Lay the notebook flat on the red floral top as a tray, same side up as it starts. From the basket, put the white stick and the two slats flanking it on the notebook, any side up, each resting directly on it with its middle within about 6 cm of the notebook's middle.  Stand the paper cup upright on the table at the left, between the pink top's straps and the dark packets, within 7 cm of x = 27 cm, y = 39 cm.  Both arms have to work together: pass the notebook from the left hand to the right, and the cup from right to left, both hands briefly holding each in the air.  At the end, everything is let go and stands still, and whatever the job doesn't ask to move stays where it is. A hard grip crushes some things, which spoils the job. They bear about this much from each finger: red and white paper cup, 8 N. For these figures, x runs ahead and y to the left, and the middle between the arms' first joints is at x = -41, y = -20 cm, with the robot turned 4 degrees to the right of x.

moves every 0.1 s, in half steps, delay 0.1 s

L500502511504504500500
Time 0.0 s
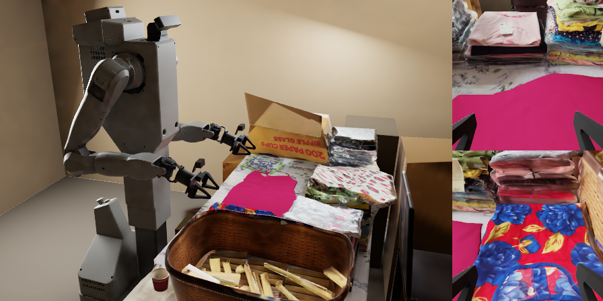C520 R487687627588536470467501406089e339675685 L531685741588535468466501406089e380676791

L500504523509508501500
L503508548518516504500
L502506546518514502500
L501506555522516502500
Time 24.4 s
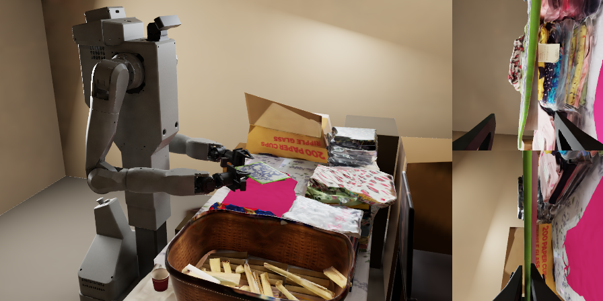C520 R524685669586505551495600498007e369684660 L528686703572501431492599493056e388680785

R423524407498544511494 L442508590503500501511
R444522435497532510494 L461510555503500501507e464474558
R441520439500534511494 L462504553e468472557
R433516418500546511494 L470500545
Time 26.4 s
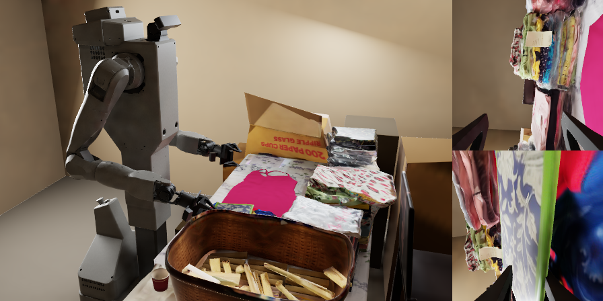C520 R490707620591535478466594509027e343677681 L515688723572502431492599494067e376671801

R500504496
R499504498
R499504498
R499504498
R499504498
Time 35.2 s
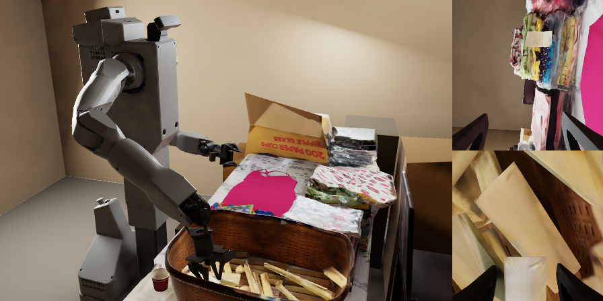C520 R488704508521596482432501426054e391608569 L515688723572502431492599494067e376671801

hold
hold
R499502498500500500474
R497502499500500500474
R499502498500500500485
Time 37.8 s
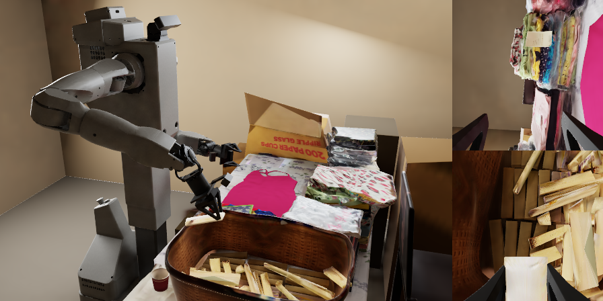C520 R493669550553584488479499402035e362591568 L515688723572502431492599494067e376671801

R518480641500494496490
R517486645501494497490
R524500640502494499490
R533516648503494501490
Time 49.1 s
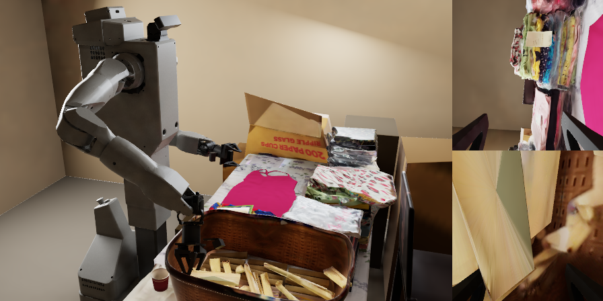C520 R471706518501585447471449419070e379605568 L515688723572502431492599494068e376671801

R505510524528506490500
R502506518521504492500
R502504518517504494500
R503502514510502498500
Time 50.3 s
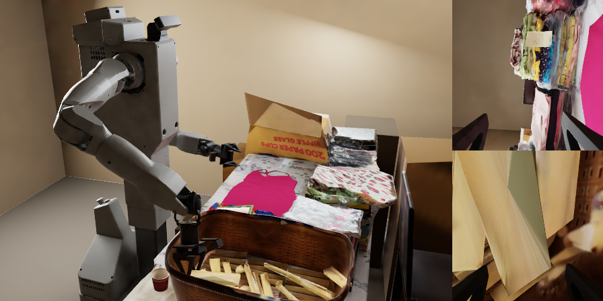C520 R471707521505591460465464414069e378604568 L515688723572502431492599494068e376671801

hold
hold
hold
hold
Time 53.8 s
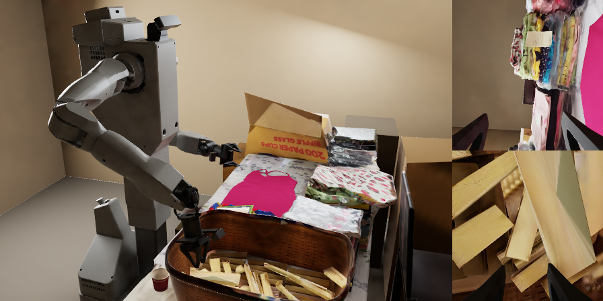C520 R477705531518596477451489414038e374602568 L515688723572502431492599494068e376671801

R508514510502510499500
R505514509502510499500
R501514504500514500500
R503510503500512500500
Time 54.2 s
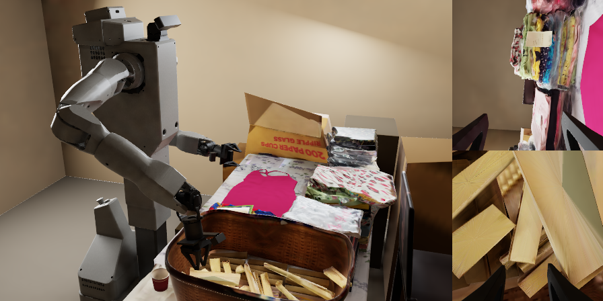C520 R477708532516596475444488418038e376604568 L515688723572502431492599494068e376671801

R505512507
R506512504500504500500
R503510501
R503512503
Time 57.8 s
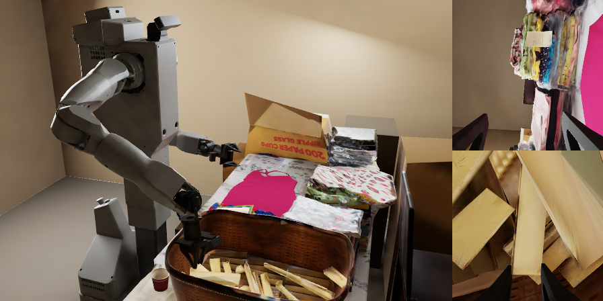C520 R475708536513598484437495422026e376604568 L515688723572502431492599494068e376671801

R495480498504500499500
R495480498
R493476498
R500500500
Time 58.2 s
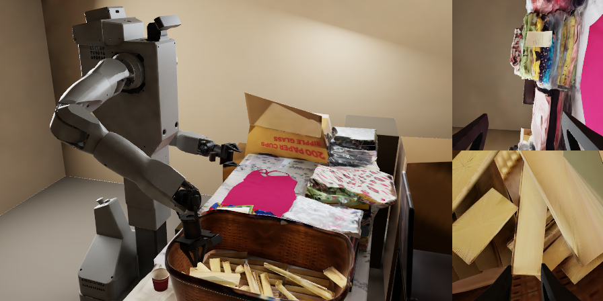C520 R475707537513598485437497422026e375603568 L515688723572502431492599494068e376671801

R500500500
hold
R506494504
R503496501
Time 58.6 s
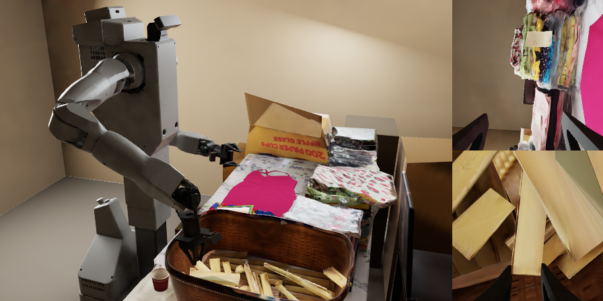C520 R475705536513598486437497422026e374602568 L515688723572502431492599494068e376671801

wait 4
R502496499
R502490499501498502500
R501486497
R503482497503498501500
R504484499
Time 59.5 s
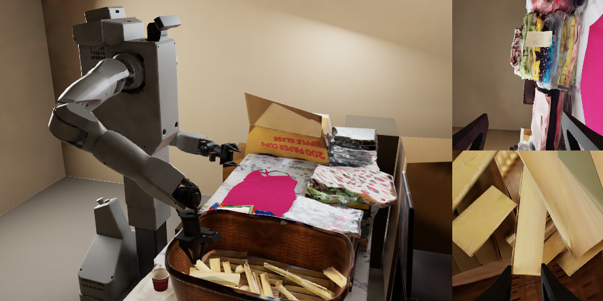C520 R475705537512598487438497421026e374602568 L515688723572502431492599494068e376671801

R503482497
R500480496
R501480497502502499500
R501478497
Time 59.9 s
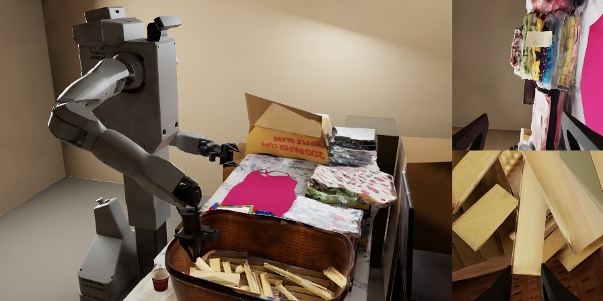C520 R474703537511599488438498422026e374601567 L515688723572502431492599494068e376671801

R501478497501502497500
R499480498
R497482497
R497482499
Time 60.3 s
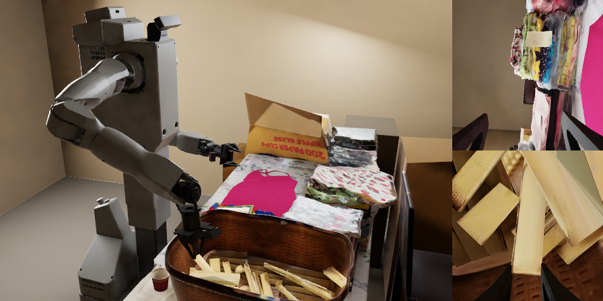C520 R474700538512599489437499422026e373600567 L515688723572502431492599494068e376671801

R497482499
R496482500499500496500
R494482500
R494484500
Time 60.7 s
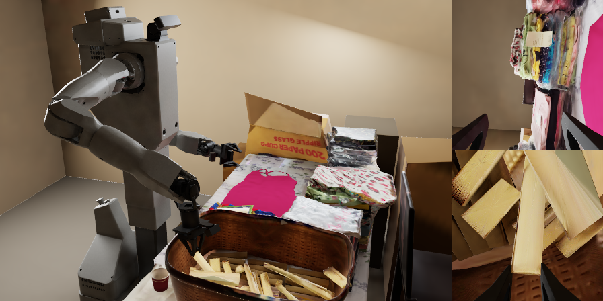C520 R473698539513599489438499422025e371599567 L515688723572502431492599494068e376671801

R494486500
R494484502
R494484500
R496484500497500499500
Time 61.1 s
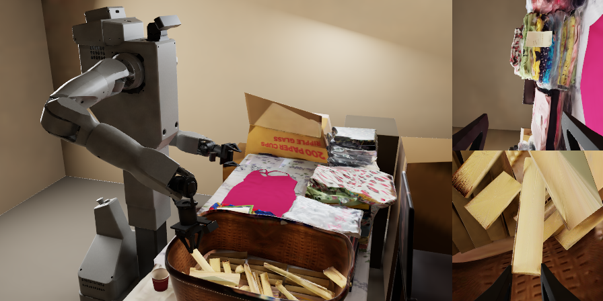C520 R472697540513599489438499422025e369598567 L515688723572502431492599494068e376671801

R496484500
R496484500
R496484500499500496500
R496482501
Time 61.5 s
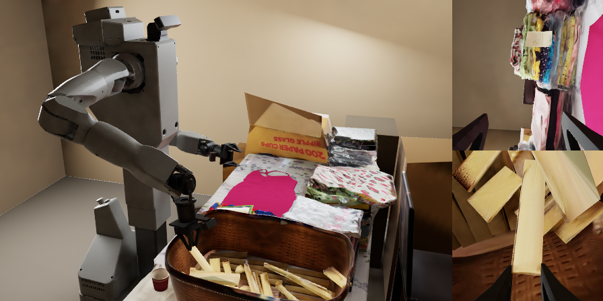C520 R471695541513598488438499421025e367597567 L515688723572502431492599494068e376671801

R496484501
R496484501499498498500
R496482501
R499484503
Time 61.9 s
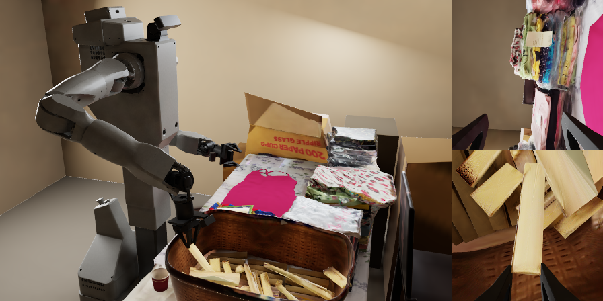C520 R469693542514598488439499421025e365595568 L515688723572502431492599494068e376671801

R499484503
R499484503500498500500
R498486501
R499490496
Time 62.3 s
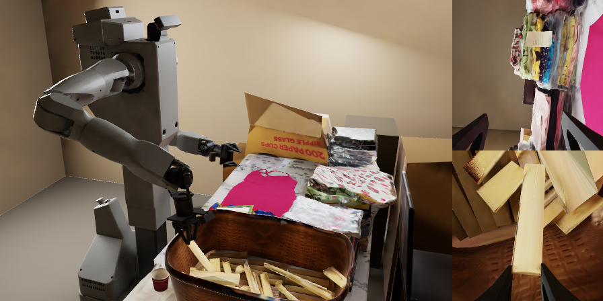C520 R469691543514598488440499420025e364595568 L515688723572502431492599494068e376671801

R499494496
R501496497
R501496497
R499496498
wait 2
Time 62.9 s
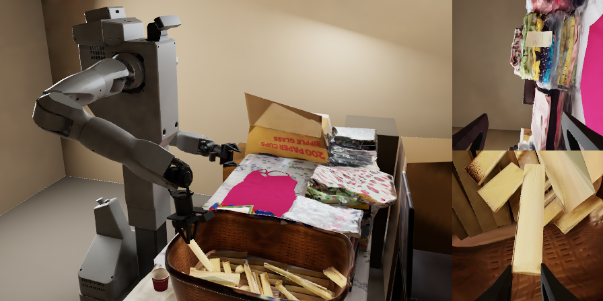C520 R469690543514598488440499420025e363594568 L515688723572502431492599494068e376671801

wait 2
R499492503
R498482507500498500500
R499464509499494498500
R501452508497494497500
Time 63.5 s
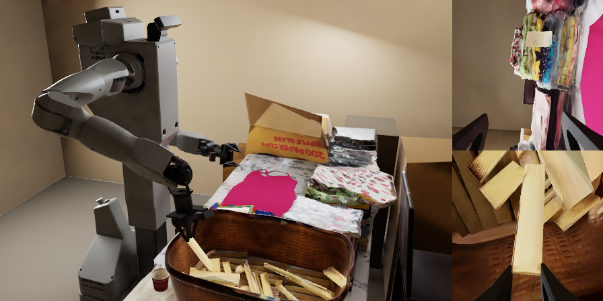C520 R469688544514598488441499420025e362593568 L515688723572502431492599494068e376671801

R505442509495492491500
R507438512493490488500
R509424524487484477500
R512412532481480466500
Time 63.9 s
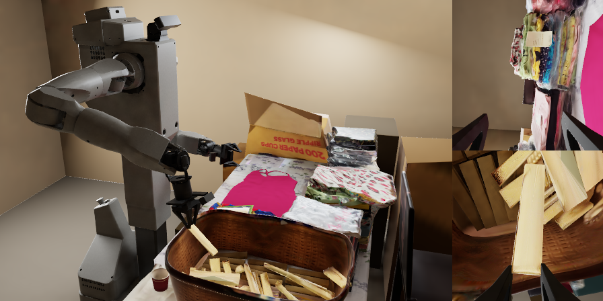C520 R470676547522596485446499416025e356589569 L515688723572502431492599494068e376671801

R514416548482478464500
R512428555483478466500
R518458583490478472500
R522478607494478477500
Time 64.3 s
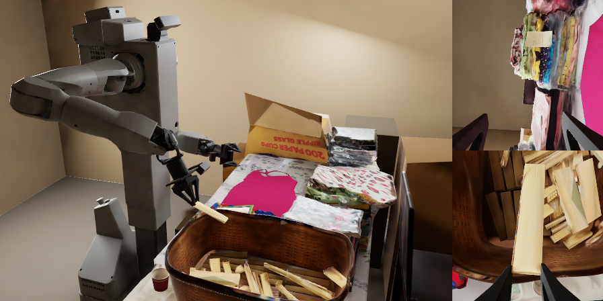C520 R475659558549584478461499408025e345583572 L515688723572502431492599494068e376671801

R525496625495478481500
R528506639496478482500
R529526641496480484500
R532538639498480484500
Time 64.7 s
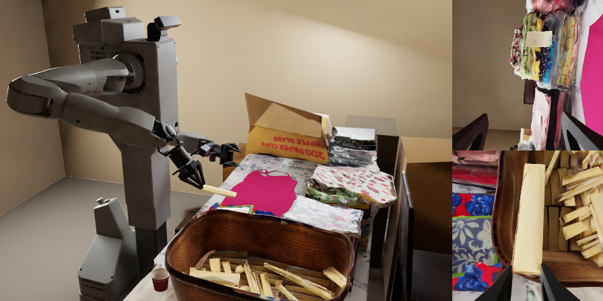C520 R480658581563575481473499404025e345584572 L515688723572502431492599494068e376671801

R530564632500484487500
R527582624500490489500
R525602612501494491500
R524612604502496493500
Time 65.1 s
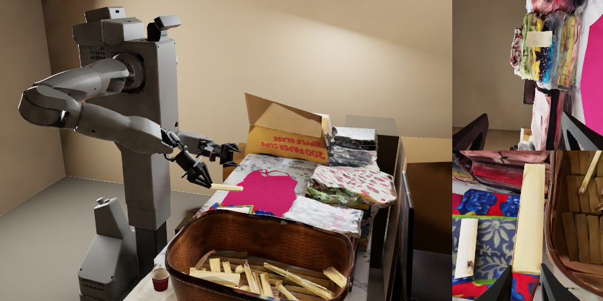C520 R485669600570569484479498402025e354591570 L515688723572502431492599494068e376671801

R521610592502498495500
R521602580500500496500e561600509
R515584563e540586515
R508578546e525576516
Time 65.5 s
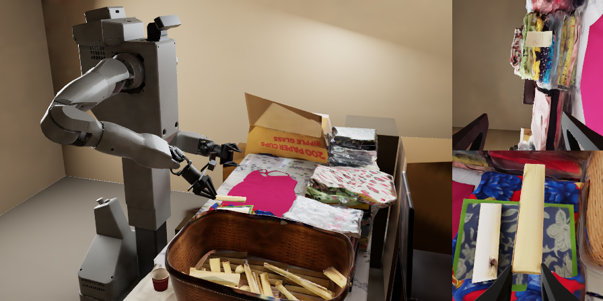C520 R489686615572567485480500402025e367604569 L515688723572502431492599494068e376671801

R499590537e523572517
R495598538e523568517
R492582535e518552515
R493556522
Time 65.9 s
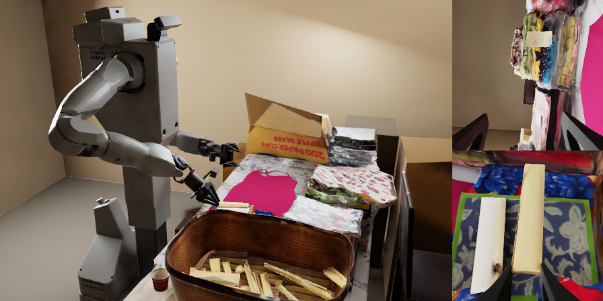C520 R491697619573566484479499402025e371613571 L515688723572502431492599494068e376671801

R499524509
R507504502
R503502503
R501502504
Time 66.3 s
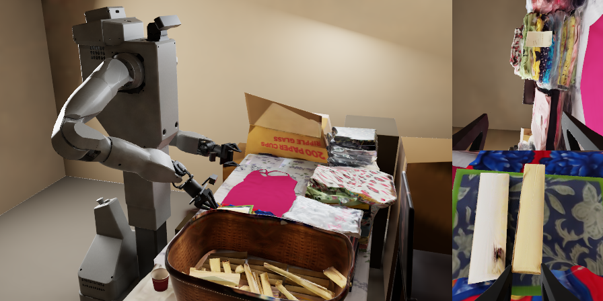C520 R489703620572568484479499402025e372616572 L515688723572502431492599494068e376671801

R501502504
R501504504
R500502504
R500502504
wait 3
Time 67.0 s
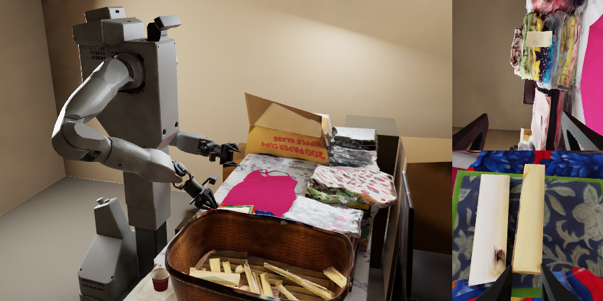C520 R489703620572567484480499402025e372616572 L515688723572502431492599494068e376671801

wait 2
R497504499501502497500
R495508498
R491514499
R489518498
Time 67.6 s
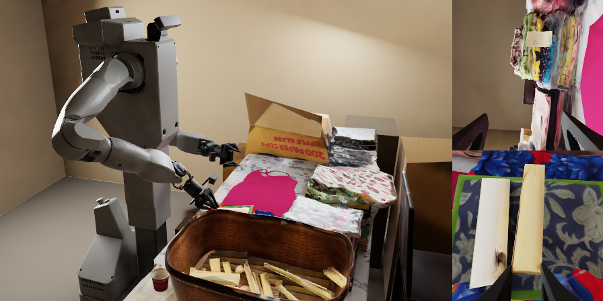C520 R490703620574566484479500402025e372617572 L515688723572502431492599494068e376671801

R493514498501502502500
R496514500
R496516501
R497514499
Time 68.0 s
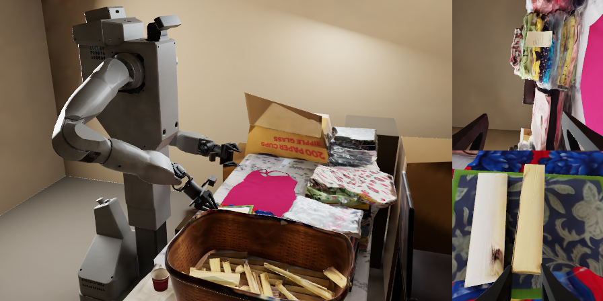C520 R489705620574566484478500402025e372617572 L515688723572502431492599494068e376671801

R496516500
R497516499
R500514500
R498516501
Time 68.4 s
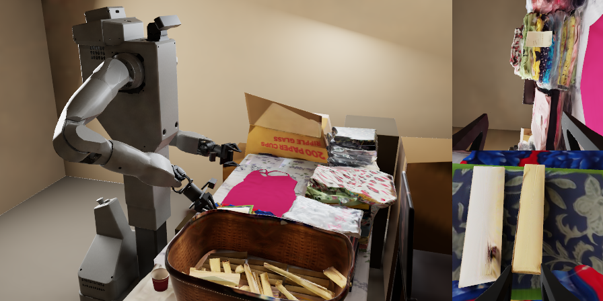C520 R489707620573566483478500402025e372619573 L515688723572502431492599494068e376671801

R498516501
R498514501
R496516501
R496520501
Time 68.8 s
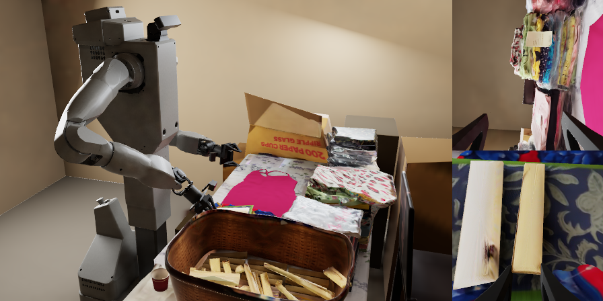C520 R489709620574566483478500403025e373620573 L515688723572502431492599494068e376671801

R496518501
R500500500500500500500
R500500500
hold
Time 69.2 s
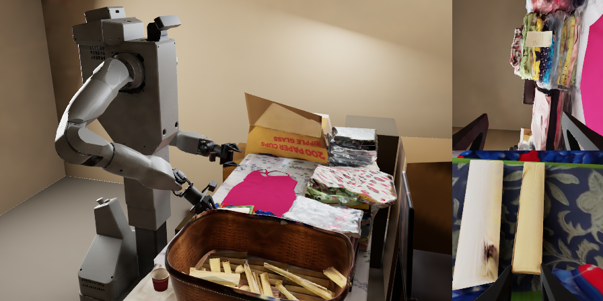C520 R490710620574565483478500403025e373620573 L515688723572502431492599494068e376671801

hold
R498500501500500500514
R498498501500500500511
R498496501501500502507
R497496499
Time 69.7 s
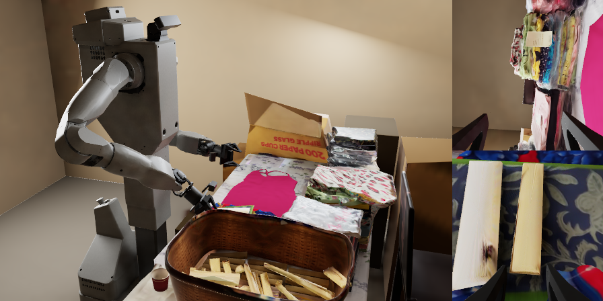C520 R490710620574564483477500403035e373620573 L515688723572502431492599494068e376671801

R497496499
R498496501
R497484499
R497472499
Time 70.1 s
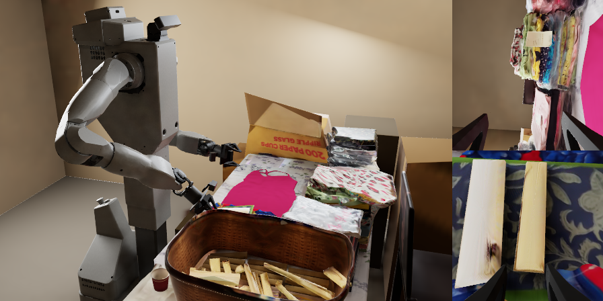C520 R489709621574565484478501402035e373619573 L515688723572502431492599494068e376671801

R498446490
R499428481
R507410455498500501506
R509404433499498503506
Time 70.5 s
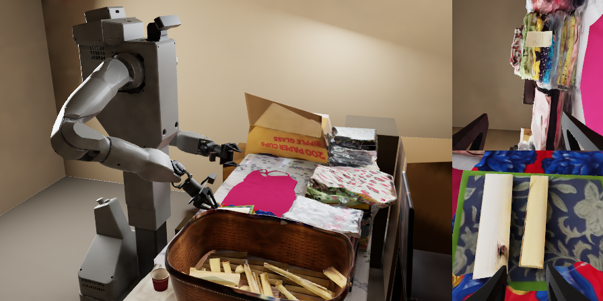C520 R489700621573567486479502402036e370614572 L515688723572502431492599494068e376671801

R509394414498498505511
R508386401496500508508
R510388394496500508512
R510394390496500508508
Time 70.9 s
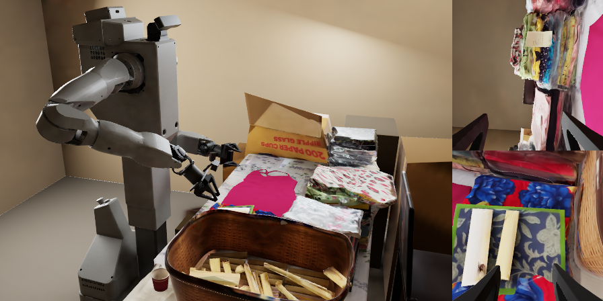C520 R491678605570571488482502402050e362600569 L515688723572502431492599494068e376671801

R507420374495500510508
R505440359493500511500
R506468349492502512500
R504488349490502514500
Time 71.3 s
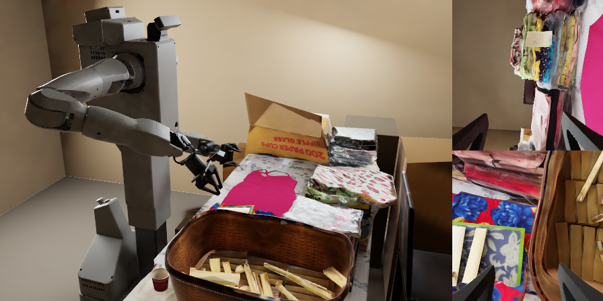C520 R493666585566575489484499401057e357591569 L515688723572502431492599494068e376671801

R504504349490504514500
R503514352490502514500
R507516357490502512500
R509518362492502514500
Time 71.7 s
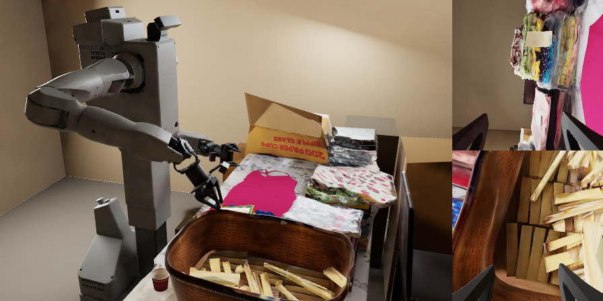C520 R493667555558580484485491402057e359591568 L515688723572502431492599494068e376671801

R511522364494500513500
R513524361494502513500
R518544370496504512500e562562500
R520562382500504513500e576574504
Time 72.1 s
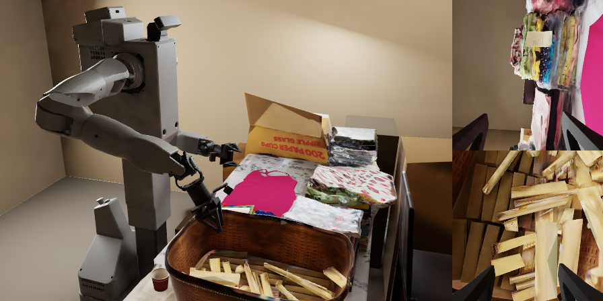C520 R494672526549584479485484402057e369598568 L515688723572502431492599494068e376671801

R524602393509502514500e598588511
R515648390512506521500e621596517
R508648418514506520500e618582520
R522614432513506512500e620568524
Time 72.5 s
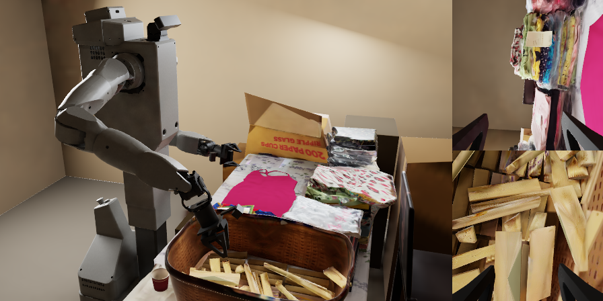C520 R497688509542589483485488402057e383608569 L515688723572502431492599494068e376671801

R525570452508504505500e592546519
R525536469504502500500e565528514
R519518489504500499500
R507514489504500499500
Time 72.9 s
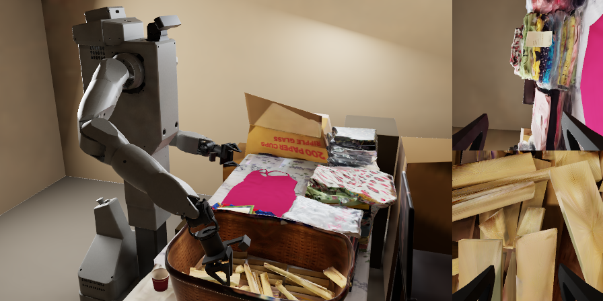C520 R501699504539591488485493401057e396616572 L515688723572502431492599494068e376671801

R500514487
R500512487502500499500
R500508494
R504502500
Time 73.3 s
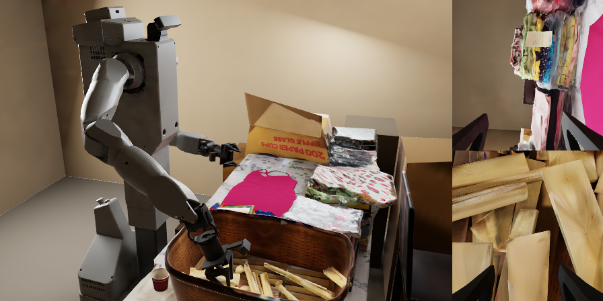C520 R500701501540591489484495401057e398617573 L515688723572502431492599494068e376671801

R504498500
R504496499
R504496499
R504496499
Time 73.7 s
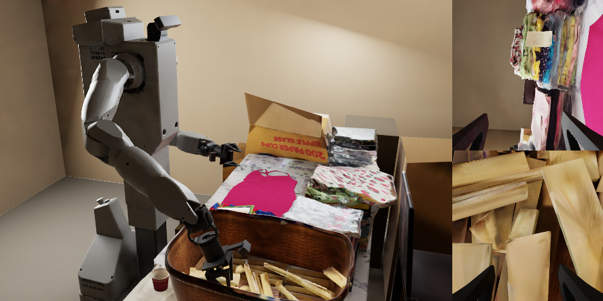C520 R501701502540591489484496401057e399617573 L515688723572502431492599494068e376671801

hold
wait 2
R504506499
R506510498503498501500
R509514501506498500500
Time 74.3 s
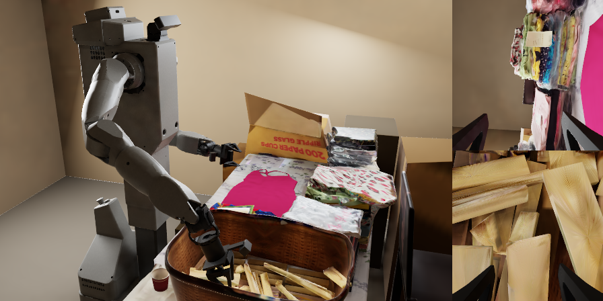C520 R501702502540591490485496401057e401618573 L515688723572502431492599494068e376671801

R510514498
R509510497504500499500
R503512497
R503514497504498499500
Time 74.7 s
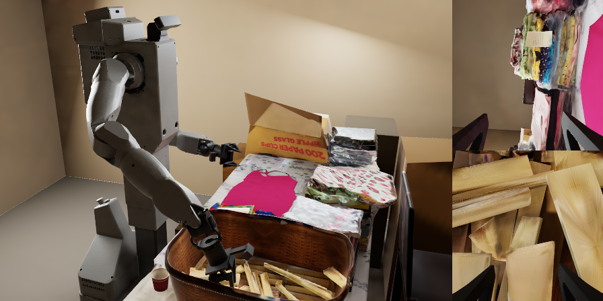C520 R503704501541591493486499401057e405619575 L515688723572502431492599494068e376671801

R500512496
R500514496503500501500
R501514497504500500500
R504512499
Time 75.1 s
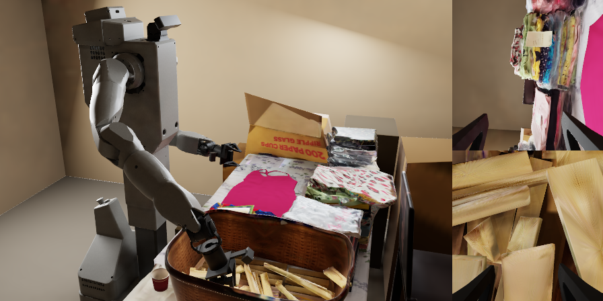C520 R503707501541591496487501401057e409621576 L515688723572502431492599494068e376671801

R502512499504500499500
R502514499
R499510498
R500506500
